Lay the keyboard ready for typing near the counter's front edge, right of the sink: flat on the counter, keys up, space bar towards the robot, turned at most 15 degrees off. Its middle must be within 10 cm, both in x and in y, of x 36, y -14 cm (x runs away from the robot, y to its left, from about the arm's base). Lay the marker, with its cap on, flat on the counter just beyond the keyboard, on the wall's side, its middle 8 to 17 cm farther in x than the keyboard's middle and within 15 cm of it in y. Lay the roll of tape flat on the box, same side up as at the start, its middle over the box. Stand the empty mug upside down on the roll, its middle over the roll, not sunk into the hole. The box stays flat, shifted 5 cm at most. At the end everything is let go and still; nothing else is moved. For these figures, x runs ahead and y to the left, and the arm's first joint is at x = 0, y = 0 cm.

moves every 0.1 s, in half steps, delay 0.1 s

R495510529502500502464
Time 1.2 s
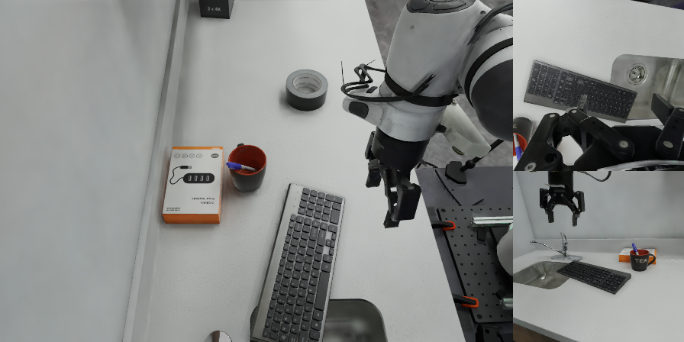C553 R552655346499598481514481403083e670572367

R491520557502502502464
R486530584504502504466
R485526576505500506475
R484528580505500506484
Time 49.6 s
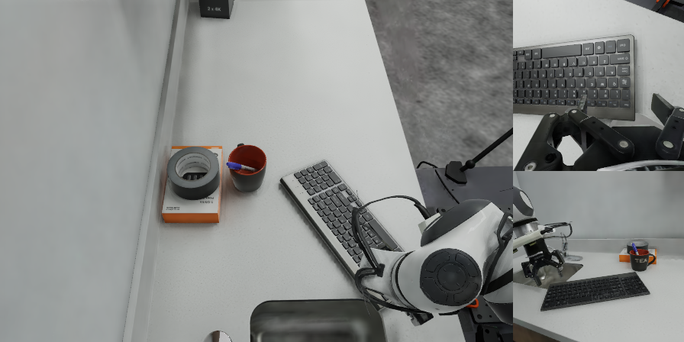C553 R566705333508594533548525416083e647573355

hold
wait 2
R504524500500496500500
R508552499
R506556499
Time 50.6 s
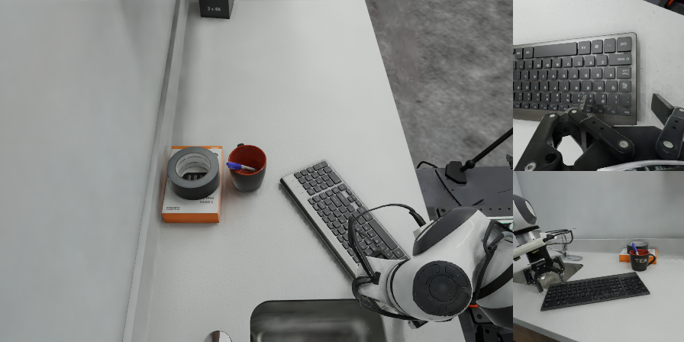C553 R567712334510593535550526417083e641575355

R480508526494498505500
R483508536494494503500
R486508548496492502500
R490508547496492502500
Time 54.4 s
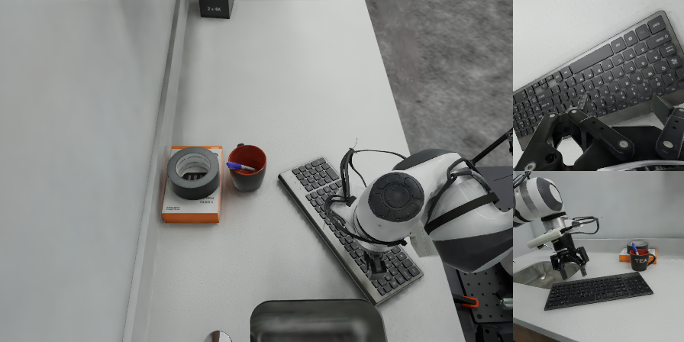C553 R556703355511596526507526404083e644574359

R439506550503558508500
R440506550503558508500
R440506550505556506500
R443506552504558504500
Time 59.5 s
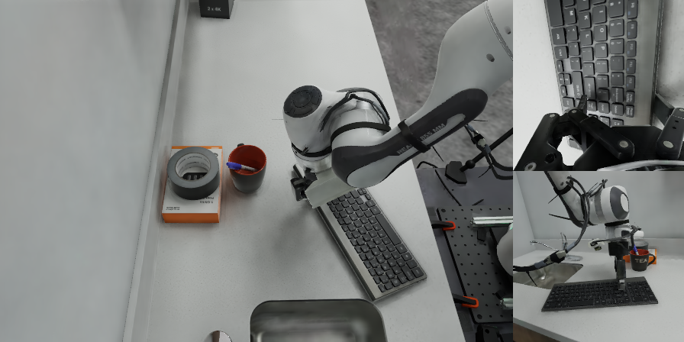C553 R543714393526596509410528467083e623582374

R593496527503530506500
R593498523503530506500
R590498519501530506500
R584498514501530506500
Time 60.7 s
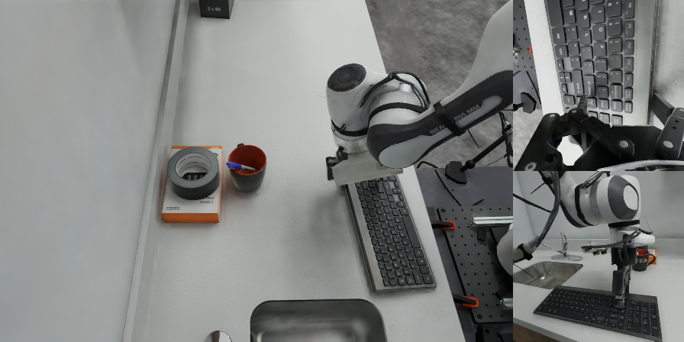C553 R562712400527596502404527495083e637576372

R497444494
R503470494
R505488491
R505496493
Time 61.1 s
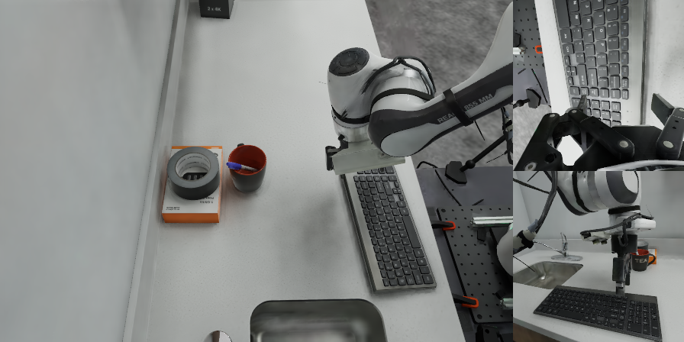C553 R561704400526597503404526496083e640575370

R505498493
R505498493
R506496497
R508496499
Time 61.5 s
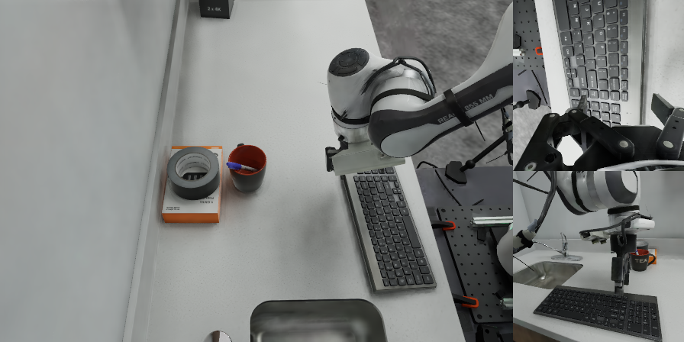C553 R561704399526597502404526495083e641575370

R506496501
R506498501
hold
hold
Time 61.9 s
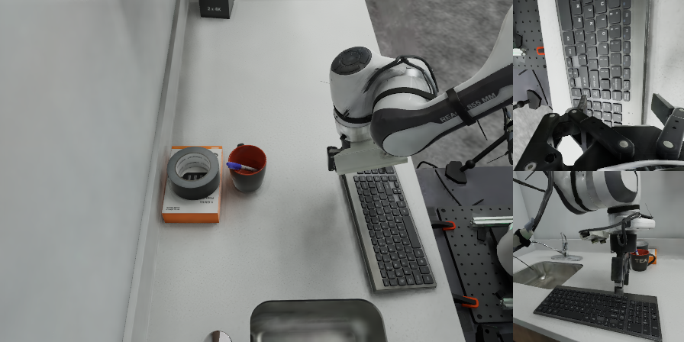C553 R562704399526597502403526495083e642574370

hold
hold
hold
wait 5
R468492501495512509460
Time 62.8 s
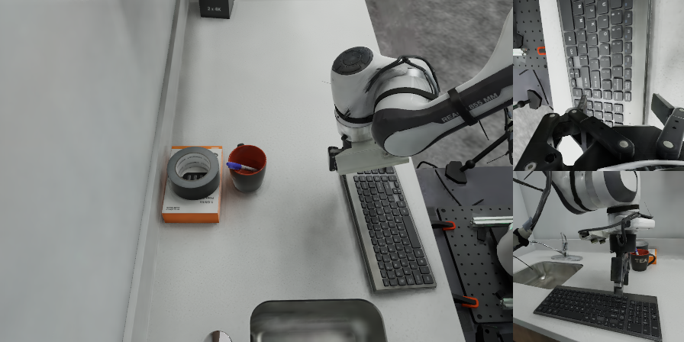C553 R562704399526597502403526495083e642574370

R440484502490522519460
R414476504486532525460
R402470509485536530465
R397472512485538530474
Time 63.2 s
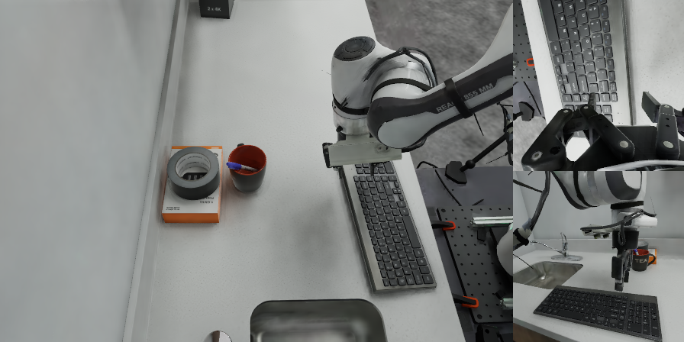C553 R555701398517598494401517503058e642574370

R395474514483538530483
R395478514483538528492
R395482514480538526500
R393482514478538524500
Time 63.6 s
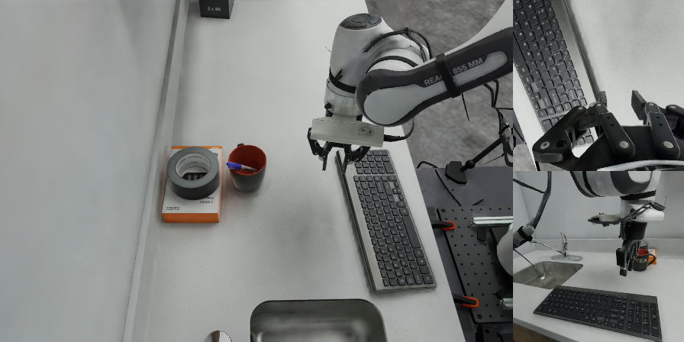C553 R541695398498599483402502521036e641575371

R391484514476538522500
R391484514474538523500
R391484514472536521500
R391484514470534521500
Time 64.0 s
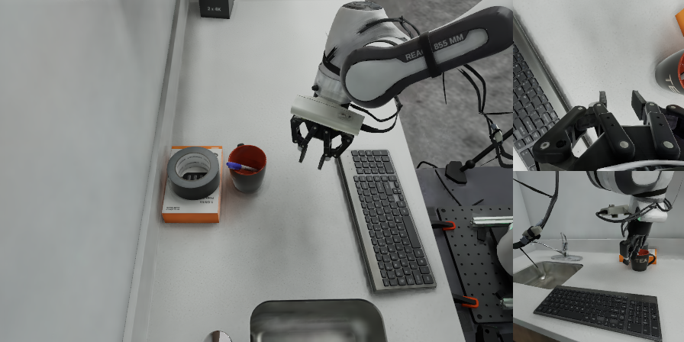C553 R528691398481594472409493540037e638576373

R389484517470532519500
R389484517468532519500
R389484517466530517500
R393486514467528515500
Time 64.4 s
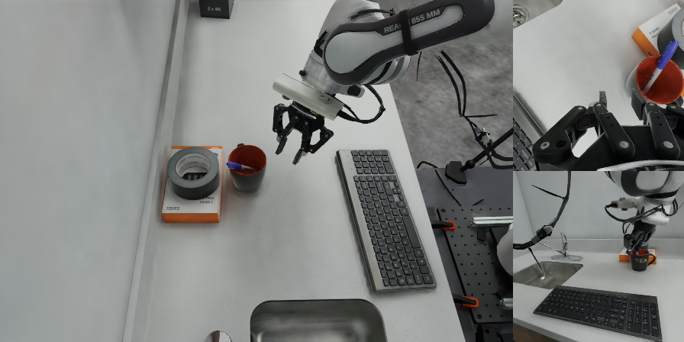C553 R514686399465586462418491557037e633578376

R403490511469524513500
R416492508473520511500
R440498504480512506500
R448500501482508506500
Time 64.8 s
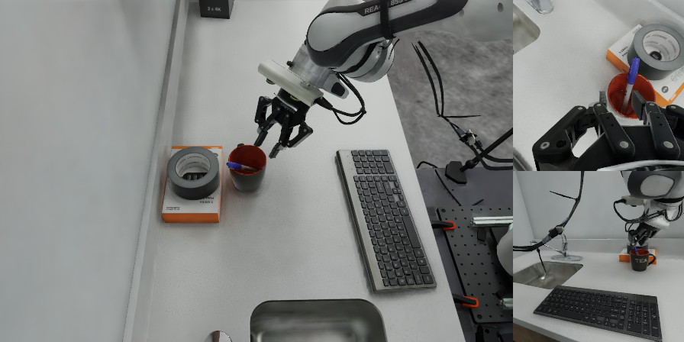C553 R502683400453577457427494568037e627580378

R454498498484506506500
R456498498484506506500
R462498498484506504500
R464500499486504503500
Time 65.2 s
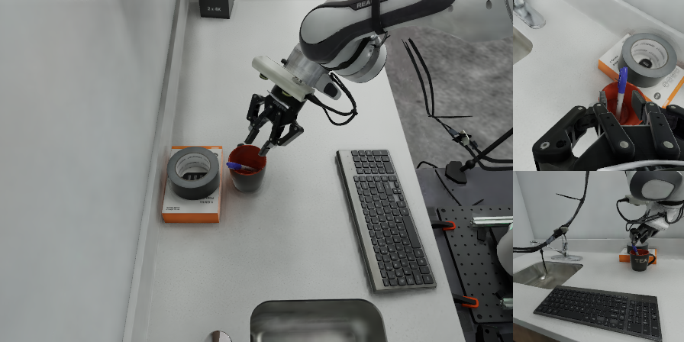C553 R497681401448573455431495572037e625582380

R466502497486504503500
R466502497486504503500
R468502497486504501500
R474504497488502501500
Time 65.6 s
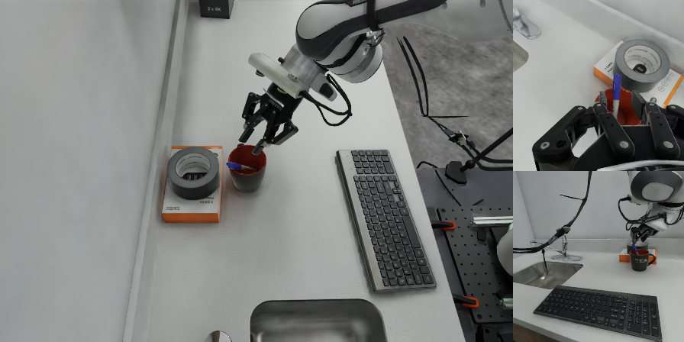C553 R494680401445570454434497575037e624583380

R480504496490500501500
R484506496492498499500
R485506495494498499500
R488506497494498499500
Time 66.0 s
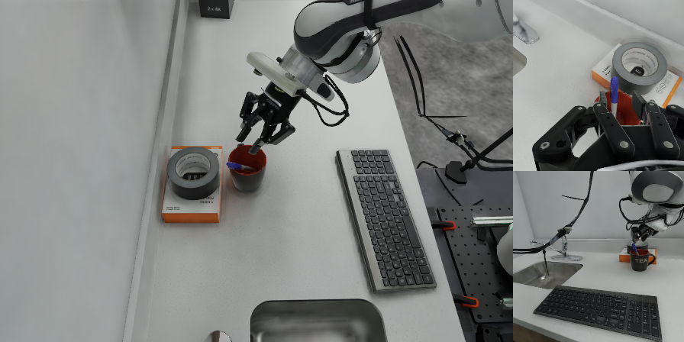C553 R493680401444568453435498576037e623583381

R488506497494498499500
R490508497
R492506499
R494504501
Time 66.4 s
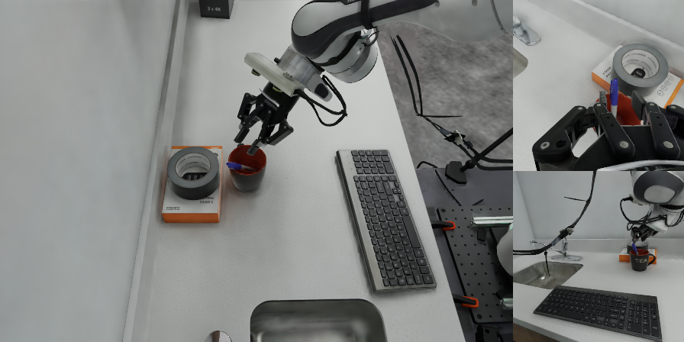C553 R491681401444567452434499575037e622584382

hold
hold
R504496498
R504498498
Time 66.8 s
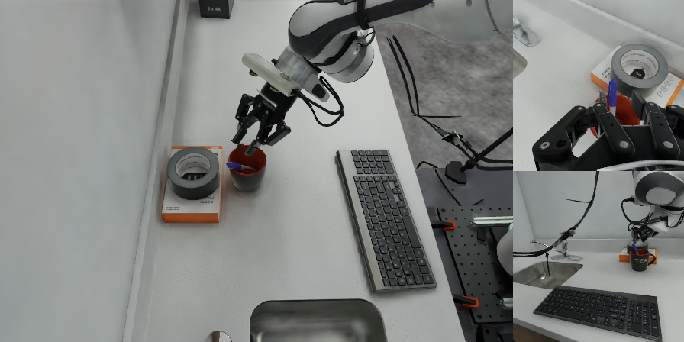C553 R490681401444567451434500575037e621585383

R506498497
R506498499
R506498499
R506498499
R506498499
R493516489
R480532478
R471542471
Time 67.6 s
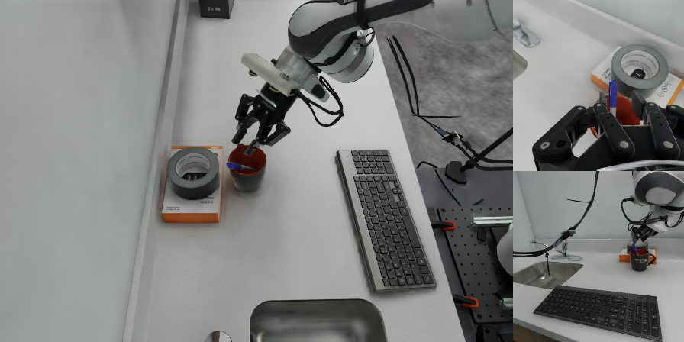C553 R490681400445567451434500575037e620585383

R463552469
R460548480
R459540488
R463528495
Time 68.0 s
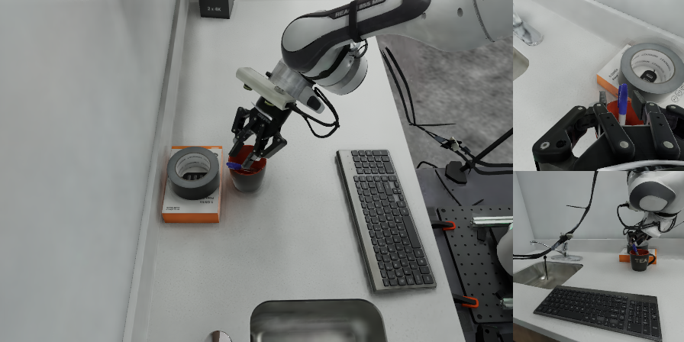C553 R488686395447568449432502574037e618587383

R468520501502504504500
R472514505502504504464
R476510506502504504464
R478510506502504504467
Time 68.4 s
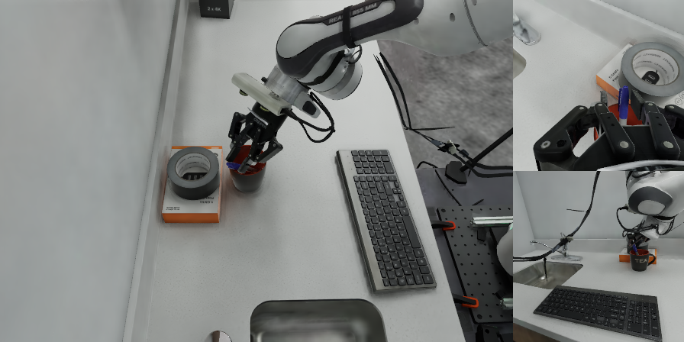C553 R487688394447568449432502573030e616588383

R480510506502504504475
R480510504502504504484
R482512504502504504489
R488512501500502502489
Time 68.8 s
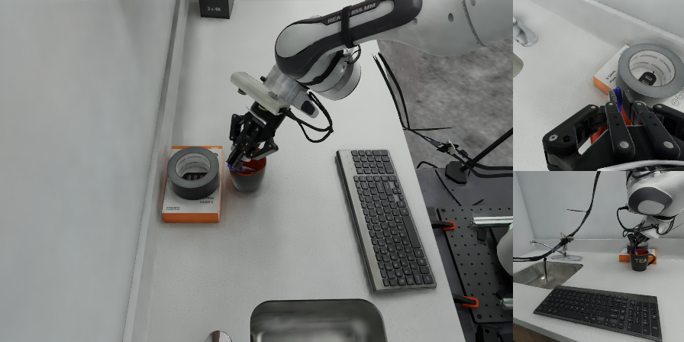C553 R485688395446568450433501574012e615588383

R492512501502500502489
R498512502
R500510502
R504510502
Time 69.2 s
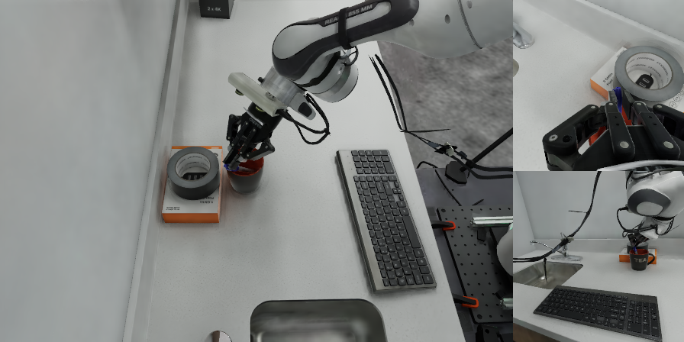C553 R484688395445567451434500575012e615589383

R504510502
R504506502
R504500502
R504484502
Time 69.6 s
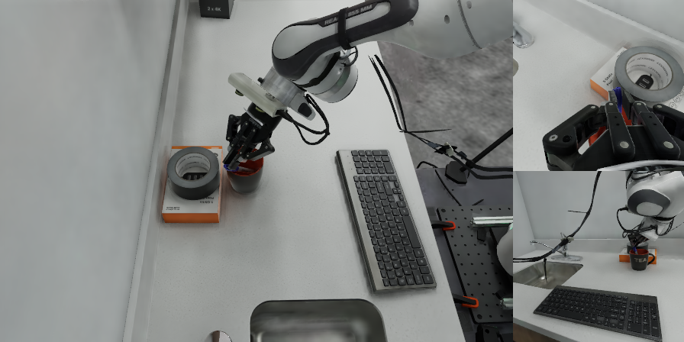C553 R484688394444567451434500575012e615589383

R504468502
R504432502
R504394502
R508360501
R516340496
R524370494
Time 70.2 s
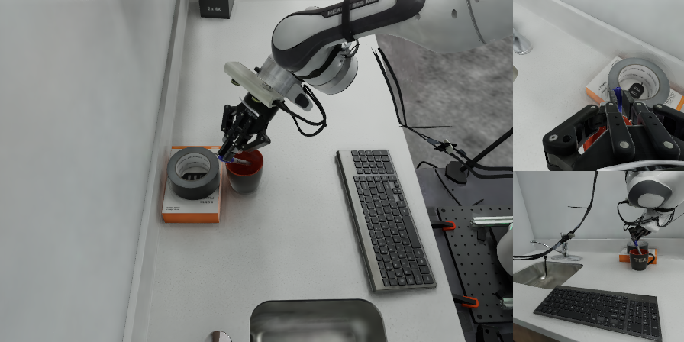C553 R481679395443567452434497575011e616588382

R529412493495498494490
R532452495495498492490
R530476495497498492490
R530482495497498492490
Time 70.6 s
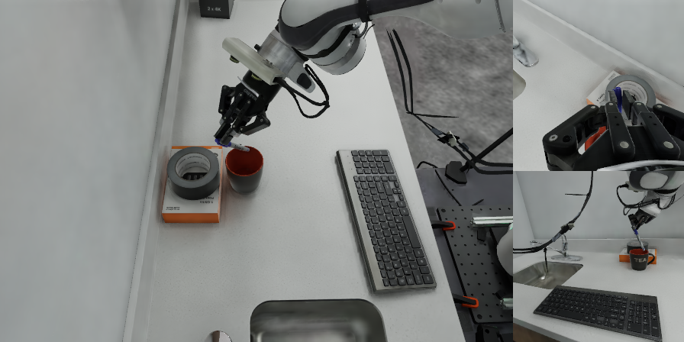C553 R481668395442566452434497575011e620585380

R527482493497498492490
R526480496497498492490
R520480496
R514484497
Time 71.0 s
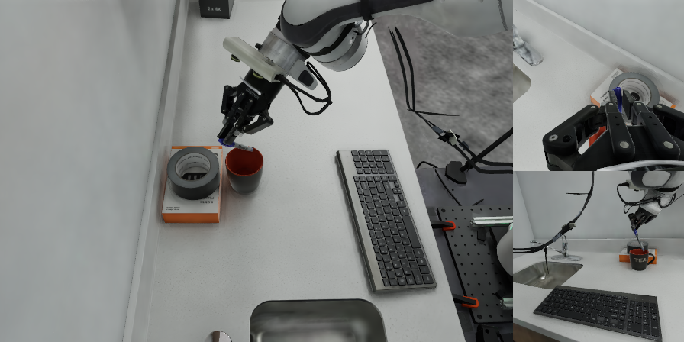C553 R483667395445567451433500574011e621584380

R510492497
R506502497
R502506500
R500506500
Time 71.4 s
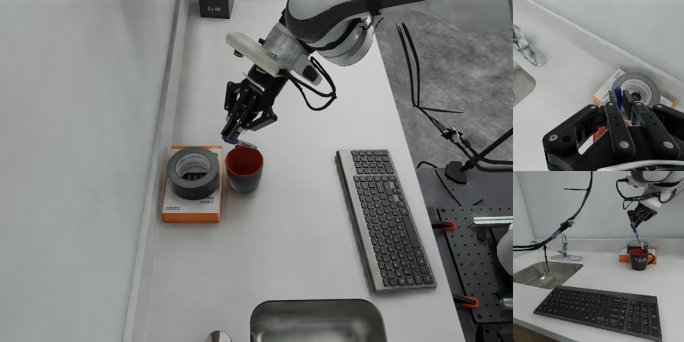C553 R484665395445567450433501574011e623583379

R496504500
R496500502
R494500503
R494500503
R494500503
R494500503
R494500503
R522512496512492499490
R551522489524484496490
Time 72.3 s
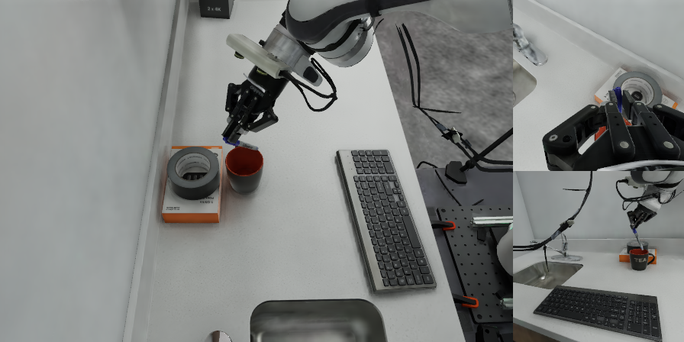C553 R485666395446568450433501574011e623583379

R553522489524484496490
R571524483528480495490
R583526482534478495490
R573522487528482495490
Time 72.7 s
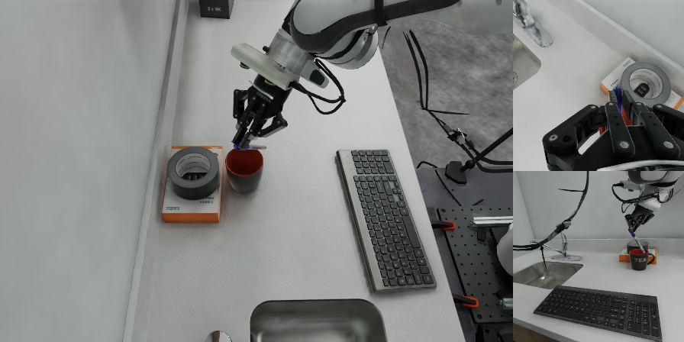C553 R491669393453575454426495567011e625581378

R581524482530480495490
R587528484534478495490
R573524487528482497490
R579526484530480497490
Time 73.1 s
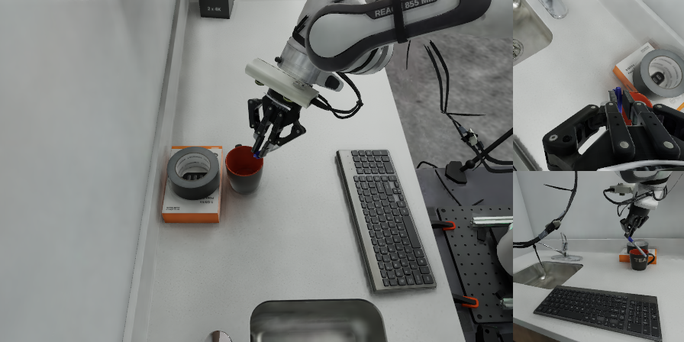C553 R501674391461583460419490558011e631578375

R587528484532476497490
R573524489528480497490
R579526484530478495490
R583530484532474495490
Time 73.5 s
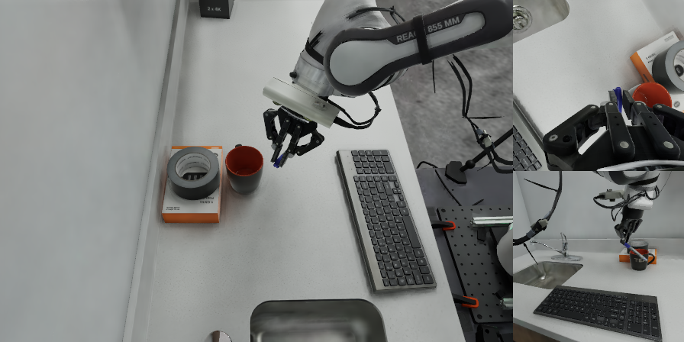C553 R511678389468589469413486547011e636576372

R569524485526478496490
R573530483525476494490
R576536481527474491490
R561530484524478494490
